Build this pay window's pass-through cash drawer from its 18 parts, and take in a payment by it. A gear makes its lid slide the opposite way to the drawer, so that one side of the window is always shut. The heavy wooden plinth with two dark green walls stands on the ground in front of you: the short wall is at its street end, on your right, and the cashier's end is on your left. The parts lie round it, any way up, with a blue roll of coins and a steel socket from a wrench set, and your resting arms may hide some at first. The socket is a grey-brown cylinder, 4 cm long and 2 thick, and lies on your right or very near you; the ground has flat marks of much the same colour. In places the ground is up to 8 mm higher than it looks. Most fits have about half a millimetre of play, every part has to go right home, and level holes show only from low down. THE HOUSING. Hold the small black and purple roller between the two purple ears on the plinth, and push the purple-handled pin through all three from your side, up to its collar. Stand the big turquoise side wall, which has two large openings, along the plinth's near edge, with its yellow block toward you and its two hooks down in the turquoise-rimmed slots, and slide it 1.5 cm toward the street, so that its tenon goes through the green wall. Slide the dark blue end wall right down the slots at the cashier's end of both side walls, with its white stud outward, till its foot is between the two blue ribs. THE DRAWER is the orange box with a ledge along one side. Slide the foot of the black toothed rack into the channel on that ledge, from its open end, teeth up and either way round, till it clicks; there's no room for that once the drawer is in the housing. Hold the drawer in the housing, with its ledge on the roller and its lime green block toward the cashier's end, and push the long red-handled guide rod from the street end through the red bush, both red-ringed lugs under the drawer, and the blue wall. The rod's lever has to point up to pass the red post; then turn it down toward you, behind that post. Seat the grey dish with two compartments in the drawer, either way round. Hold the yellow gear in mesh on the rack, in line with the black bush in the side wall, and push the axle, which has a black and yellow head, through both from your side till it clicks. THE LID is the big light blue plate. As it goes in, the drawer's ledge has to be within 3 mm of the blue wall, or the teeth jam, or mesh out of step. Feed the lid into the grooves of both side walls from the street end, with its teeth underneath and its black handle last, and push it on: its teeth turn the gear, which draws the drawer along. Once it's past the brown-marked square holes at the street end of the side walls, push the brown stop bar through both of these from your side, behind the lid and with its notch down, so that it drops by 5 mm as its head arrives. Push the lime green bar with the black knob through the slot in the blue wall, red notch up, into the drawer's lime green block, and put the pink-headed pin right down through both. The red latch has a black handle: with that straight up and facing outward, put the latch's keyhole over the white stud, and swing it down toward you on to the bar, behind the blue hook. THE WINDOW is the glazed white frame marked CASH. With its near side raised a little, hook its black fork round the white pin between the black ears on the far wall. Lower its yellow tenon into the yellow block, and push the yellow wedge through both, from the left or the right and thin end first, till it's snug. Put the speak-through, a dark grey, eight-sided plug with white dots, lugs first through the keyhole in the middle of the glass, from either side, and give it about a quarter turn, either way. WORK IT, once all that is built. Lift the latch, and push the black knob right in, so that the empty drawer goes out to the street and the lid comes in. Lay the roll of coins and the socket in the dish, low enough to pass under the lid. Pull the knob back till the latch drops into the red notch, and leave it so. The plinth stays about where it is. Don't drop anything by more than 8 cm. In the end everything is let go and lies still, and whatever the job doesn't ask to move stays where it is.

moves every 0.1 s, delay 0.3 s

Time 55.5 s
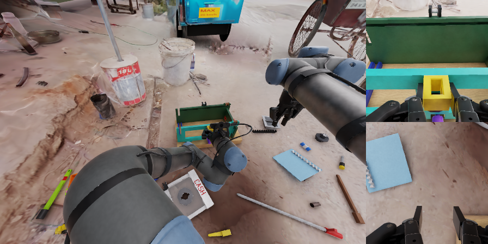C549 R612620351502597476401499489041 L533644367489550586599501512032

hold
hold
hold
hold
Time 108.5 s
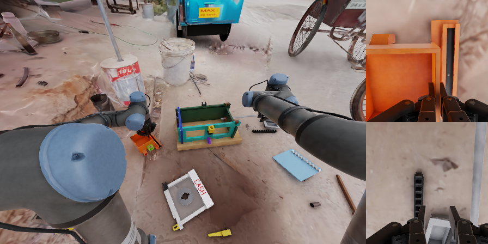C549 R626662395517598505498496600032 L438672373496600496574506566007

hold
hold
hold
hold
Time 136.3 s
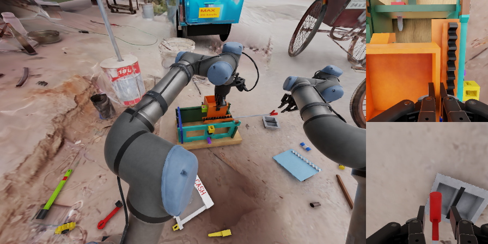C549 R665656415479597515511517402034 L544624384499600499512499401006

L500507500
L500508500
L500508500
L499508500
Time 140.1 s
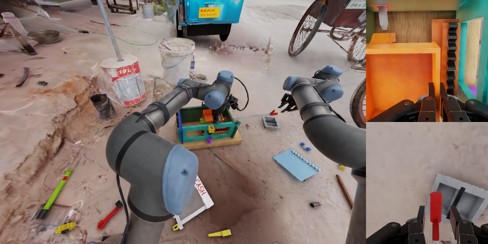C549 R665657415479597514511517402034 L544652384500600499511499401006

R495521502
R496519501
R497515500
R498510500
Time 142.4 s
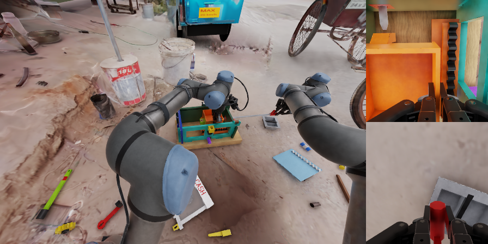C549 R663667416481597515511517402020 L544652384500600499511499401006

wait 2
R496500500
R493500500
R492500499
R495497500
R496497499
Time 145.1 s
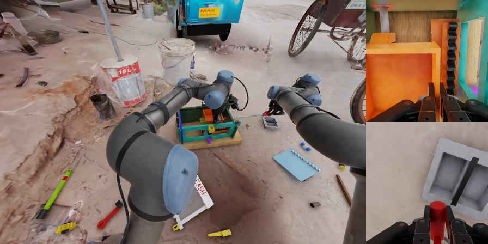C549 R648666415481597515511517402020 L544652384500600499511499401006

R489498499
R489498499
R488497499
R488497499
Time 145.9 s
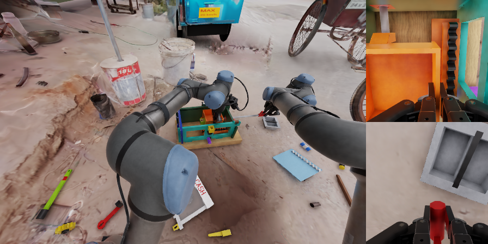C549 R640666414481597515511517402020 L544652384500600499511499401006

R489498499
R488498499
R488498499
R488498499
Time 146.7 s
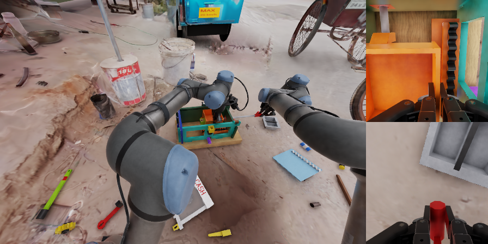C549 R633666413481597515511517402020 L544652384500600499511499401007

R495498500
R495498500
R495498500
R494498499
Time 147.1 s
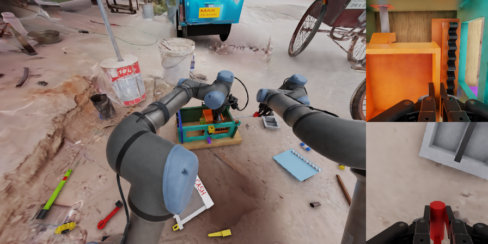C549 R630666413481597515511517402020 L544652384500600499511499401007

R494498499
R494498499
R495499500
R494499500
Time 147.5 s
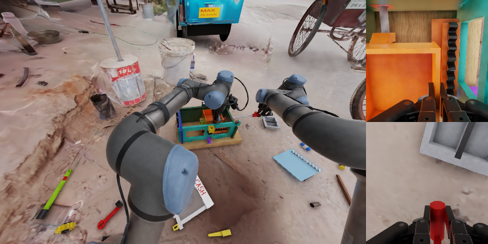C549 R629666412482597515511517402020 L544652384499600499511499401007

R494499500
R490499499
R487499499
R484499499
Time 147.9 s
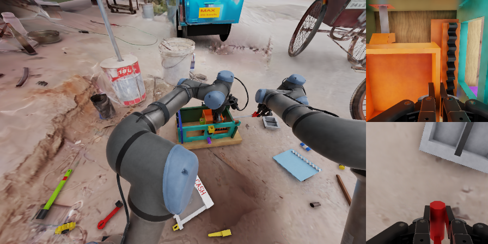C549 R628665412482597515511517402020 L544652384499600499511499401007

R500500500
R500500500
hold
hold
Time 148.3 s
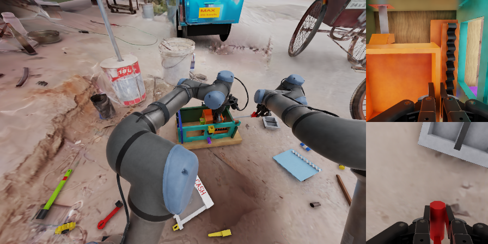C549 R627665412482597515511517402020 L544652384500600499511499401007

R495500500 L499499500
R492500500 L499498499
R488500500 L497498499
R486499500 L496498499
R485499499 L495498500
R485499499 L493498499
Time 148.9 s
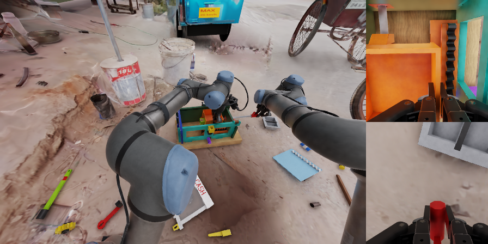C549 R626666412482597515511517402020 L544652384499600499511499401007

R486499499 L490498499
R486499499 L488498499
R486499499 L488498499
R485499499 L489498499
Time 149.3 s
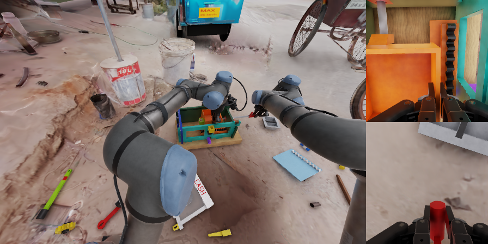C549 R622666412482597515511517402020 L542652383499600499511499401007

R486499499 L489498499
R500500500 L500500500
R500500500 L500500500
R510500501
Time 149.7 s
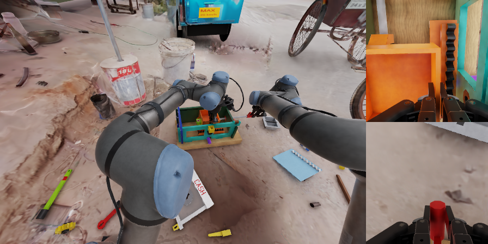C549 R619666411482597515511517402020 L538652383499600499511499401007

R508500500 L498499499
R504500499 L499498499
L499498499
L500498499
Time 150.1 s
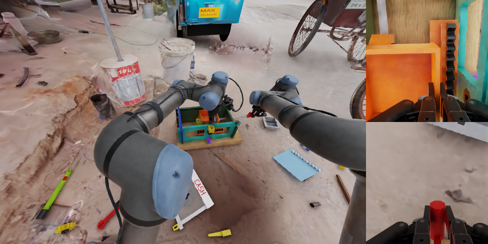C549 R619665411481597515511517402020 L538652383500600499511499401007

L500498499
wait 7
R496499499 L499498500
R492499499 L497498500
R488499499 L496499501
R487499500 L496499501
R492498500 L498499501
R492498500 L494499500
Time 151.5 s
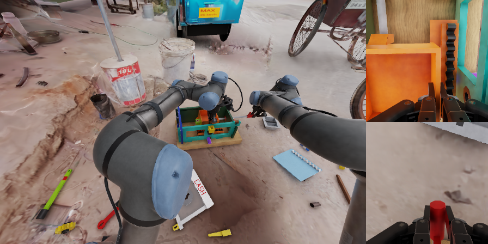C549 R618666411482597515511517402020 L537652383499600499512499401007

R491499499 L492499500
R488499499 L489499500
R489499499 L489499500
R488499499 L488499500
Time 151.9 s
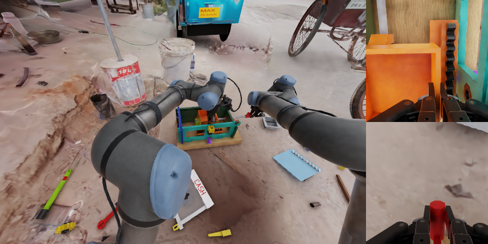C549 R615666411481597515511517402020 L535652383499600499511499401007

R488499499 L488499499
R489499499 L490499500
R489499499 L490499500
R489499499 L490499500
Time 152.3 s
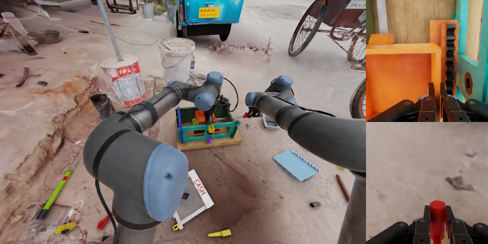C549 R611665410481597515511517402020 L531652382499600499511499401007

R488499499 L489499499
R489499499 L489499499
R488499499 L488499500
R488499499 L488499500
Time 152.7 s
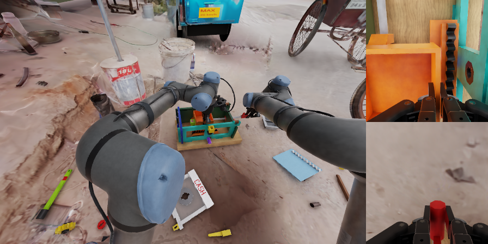C549 R607665410481597515511517402020 L528652382499600499511499401007

R489500499 L490499500
R490500499 L490499499
R489500499 L490499500
R488500499 L488499500
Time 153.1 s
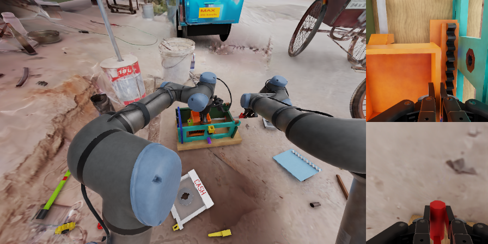C549 R603665409481597515511517402020 L524652381499600499511499401007

R488500499 L489499500
R488500499 L489499499
R487500499 L489499499
R487500499 L489499500
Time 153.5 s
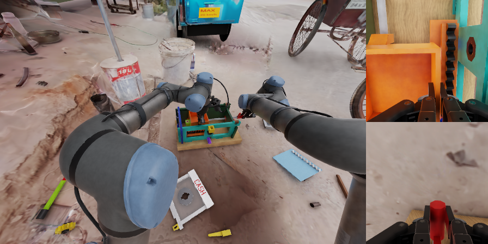C549 R600665409482597515511517402020 L520652381499600499511499401007

R500500500 L500500500
R500500500 L500500500
hold
L498500500
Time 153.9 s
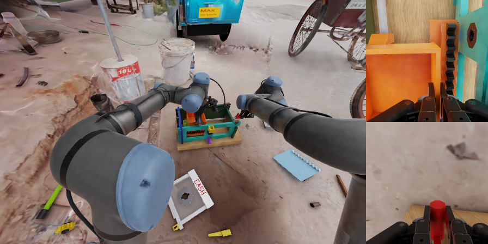C549 R597665409481597515511517402020 L516652380499600499511499401007

hold
hold
R496500499 L497499500
R492500499 L494499500
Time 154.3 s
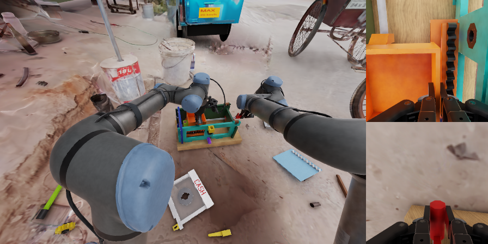C549 R597665409481597515511517402020 L517652380500600499511499401007

R489500499 L491499500
R488500499 L492499500
R489500499 L493499500
R491500499 L496499501
R493500499
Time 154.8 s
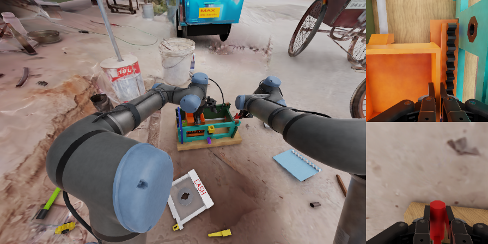C549 R595665408481597515511517402020 L514652380499600499511499401007

R494500499
R494500499
R495500499
R495500499
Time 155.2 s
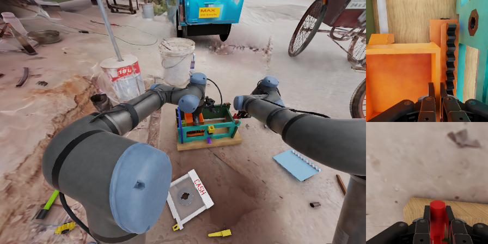C549 R592665408481597515511517402020 L513652380499600499511499401007

R495500499
R494500499
R494500499
R495500500
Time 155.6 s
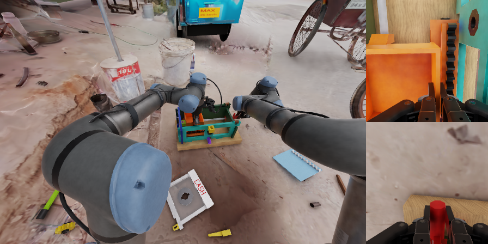C549 R591665408482597515511517402020 L513652380500600499511499401007

R494500499
R492500499
R492500499
R493500499
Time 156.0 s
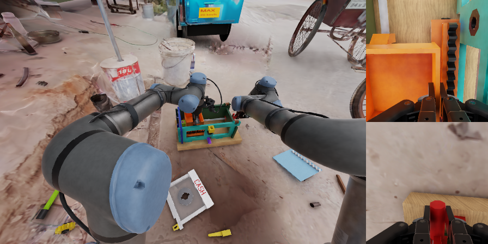C549 R589665408482597515511517402020 L513652380500600499511499401007

R495500499
R494500499
R496500500
R497500500
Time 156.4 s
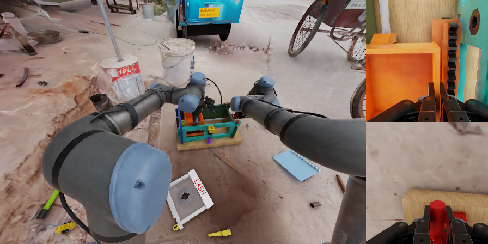C549 R587665408482597515511517402020 L513652381499600499511499401007

hold
hold
R499500500507500502490
R499500500514500503490
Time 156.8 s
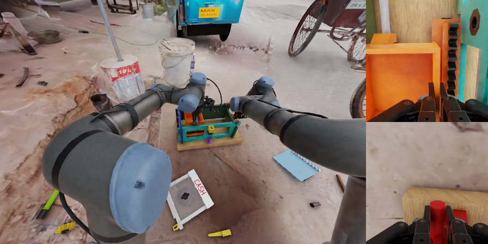C549 R586665407481597515511517402020 L513652381500600499511499401007

R499500500519500503490
R499500500519500502490
R499500500519500502490
R499500500519500502490
R499500500519499502490
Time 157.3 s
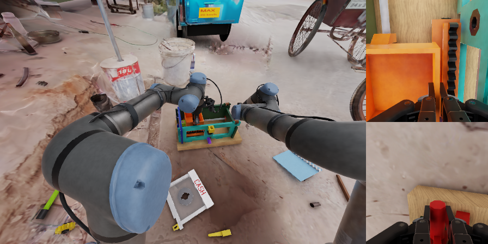C549 R586665407479593532510534407020 L513652381500600499511499401007

R499499500519499502490
R499500500519499502490
R499500500518500502490
R499500501511500502490
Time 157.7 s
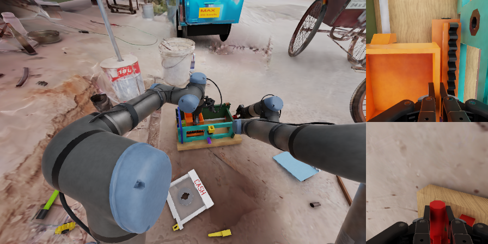C549 R586665407477581553509556418020 L513652381500600499511499401007

R499500501505500501490
hold
hold
hold
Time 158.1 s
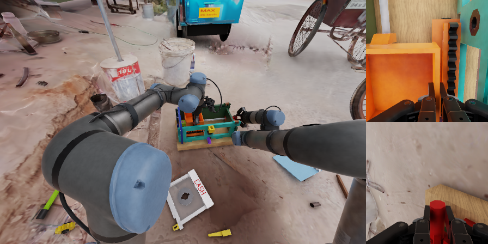C549 R586665407475570567508571430020 L513652381500600499511499401007

hold
R499500500500500500514 L501500499499500500514
R499500500500500500514 L501500499499500500513
R499500500500500500514 L500501499499500500513
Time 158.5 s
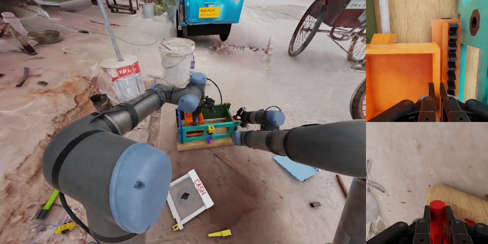C549 R586665407475569568508571430020 L513652381500600499511499401006

R500500500500500500509 L499502499
hold
hold
hold
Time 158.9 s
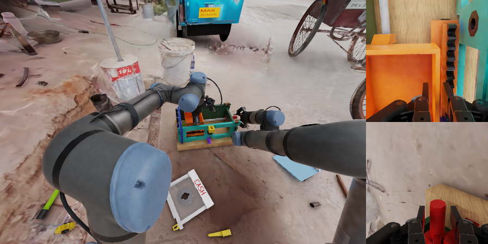C549 R586665407475569568508571430034 L513651380500600499511499401020

R505487487 L500487500
R510474474 L500472501
R513462486496501500500 L491455503
R512461508492501499500 L482448505
R510459535487502498500 L462455507
R508459545484502498500 L449465507
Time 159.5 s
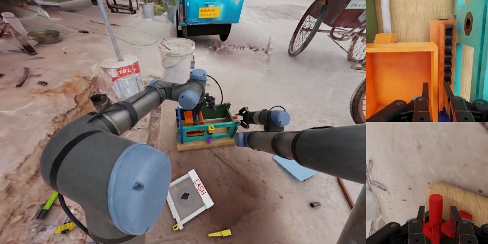C549 R588659402475570567508571430034 L513646380499600498511498401020

R507452544482503498500 L442474505
R505449536482503498500 L445475502
R501475513478501497500 L457481501
R496506497473499497500 L466485500
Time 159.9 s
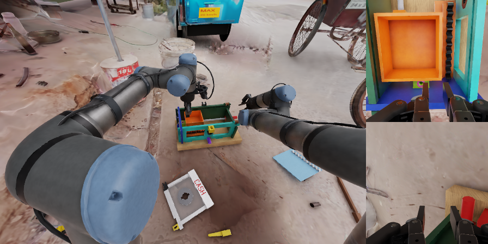C549 R592644414478581555507557418034 L499631382500600498511498401020

R492539478470497498500 L483492499
R491549472471497499500 L492495499
R492547471477498499500
R493535476482498499500
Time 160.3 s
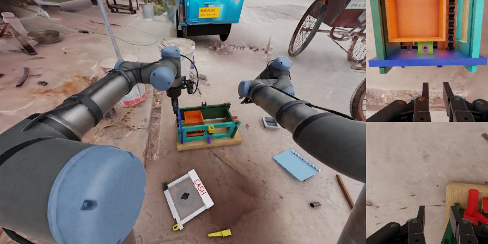C549 R592638418482594528508530405034 L484625383500600498511498401020

R496517487491499500500
R498507495496499500500
hold
hold
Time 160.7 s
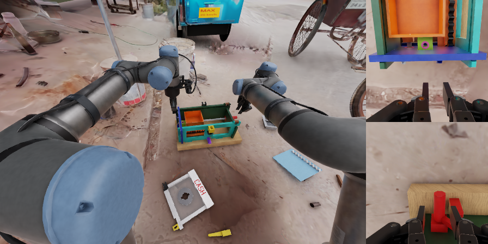C549 R589653408483598500511502401034 L483624383500600498511498401020

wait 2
R499505501496500500500
R498510502492500499500
R497514503489500499500
R497515503489500499500
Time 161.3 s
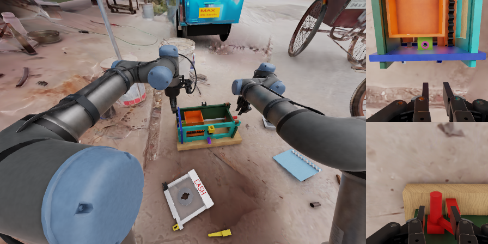C549 R589654407483598498512500401034 L483624382500600498511498401020

R497514501493500499500
R497514499497500499500
R497515497
R498516497
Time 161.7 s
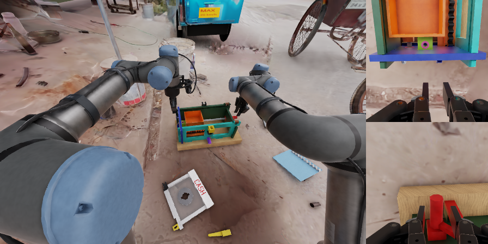C549 R588658408484598486512488401034 L483624382500600498511498401020

R498514498
R499510498
R499506499
R499504499
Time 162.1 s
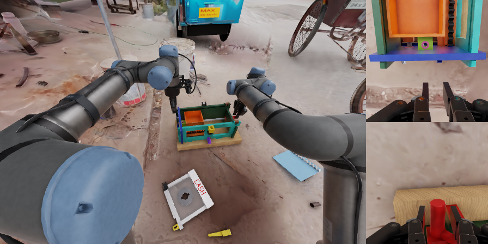C549 R587664408484598485512486402034 L483624382500600498511498401020

R499502500500500500466
R500502499500500500466
R500501499500500500466
R500499499500500500478
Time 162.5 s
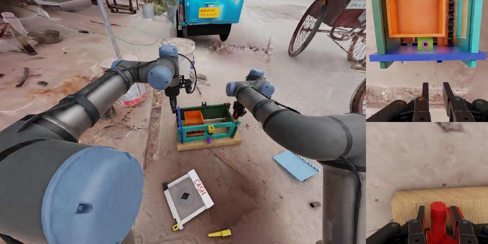C549 R586666407484598485512486402034 L483624382500600498511498401020

R500499499500500500478
R501499499500500500479
R501499499
R500499499
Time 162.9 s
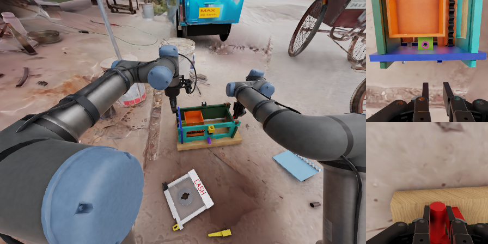C549 R586666407484598485512486402021 L483624382500600498511498401020

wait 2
R501499499506500501490
R501499500513500502490
R500499500518500502490
R500499500518500502490
R500499500517500502490
R500499500517500502490
R501498500517500502490
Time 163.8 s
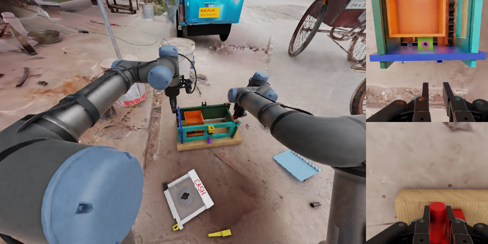C549 R586666407482598503512506401021 L483624382500600498511498401020

R501498500518501502490
R500498500511500502490
R500498500505500501490
hold
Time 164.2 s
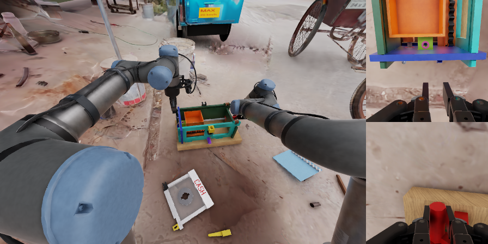C549 R586666408480595522512525404021 L483624382500600498511498401020

hold
hold
R501499500507501501490
R501499501514501501490
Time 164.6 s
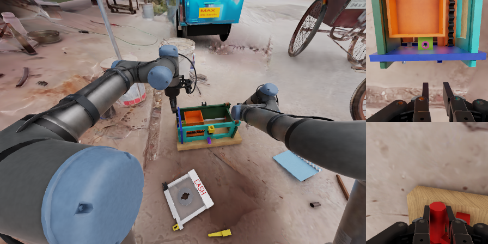C549 R586666408479593529511531406021 L483624382500600498511498401020

R501499501518500502490
R500499501518500502490
R500498501518500502490
R500498501518501502490
R500499501518500502490
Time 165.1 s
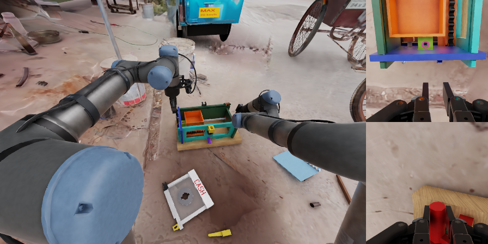C549 R586666408477587544510547412021 L483624382500600498511498401020

R500498501518500502490
R500499501512500501490
R500499501505500501490
hold
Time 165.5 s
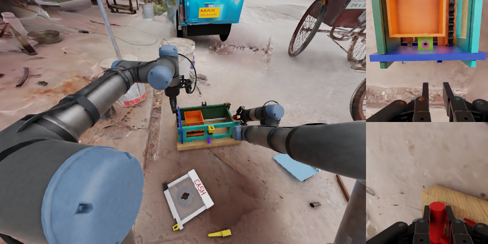C549 R586665408475574562508566425021 L483624382500600498511498401020

hold
hold
hold
R500499501500500500514
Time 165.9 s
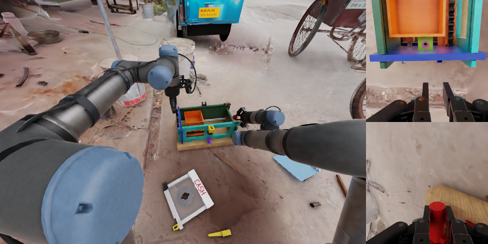C549 R586665408474569567508571430021 L483624382500600498511498401020

R500499501500500500513
R500499501500500500513
R500499500500500500508
hold
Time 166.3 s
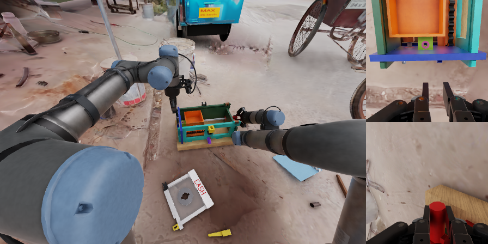C549 R586665408474569567508571430023 L483624382500600498511498401020

hold
R506486485
R511471471
R527475481494503499494
R539489501489506498494
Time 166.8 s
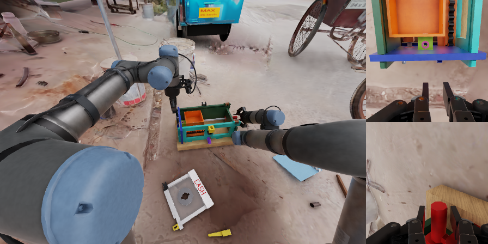C549 R587665408474569567508571430034 L483624382500600498511498401020

R554507523483509497494
R558515529481510496500
R564520529479511496500
R566519523478511496500
